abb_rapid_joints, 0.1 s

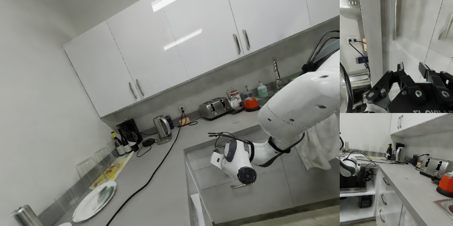R joints 42 73 -38 -79 -77 148 55, 796 75 -95, 73 -59 -34, -27 21 -94, 39. Camera 390 633 413, 77 -62 -14, -62 -68 -38
MoveAbsJ [42.4,73.0,-37.6,-78.8,-77.0,148.0,54.6], vmax, fine, tool0;
g_MoveTo 39.1;

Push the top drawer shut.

Stop;
